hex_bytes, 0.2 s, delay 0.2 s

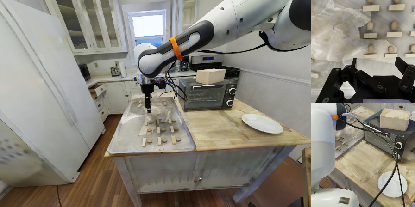R -57 306 513, 0 100 -1, 1 -1 -100, 88. Camera 428, -3 47 88, 100 7 0

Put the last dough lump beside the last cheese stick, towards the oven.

7FF7FC806800800800000
